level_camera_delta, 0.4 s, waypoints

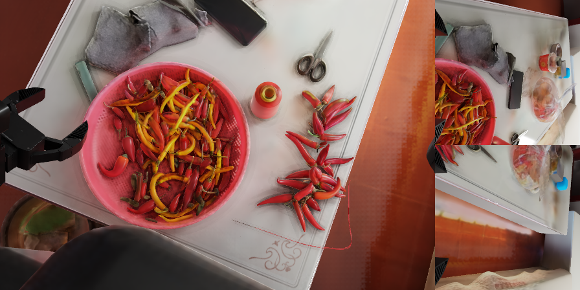R 435 769 161, 8 59 80, 99 2 -11, 94. L -263 769 215, 50 58 65, 80 -2 -60, 94. Camera 967, 0 98 18, 100 0 0

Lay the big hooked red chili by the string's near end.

L504512498487488503500
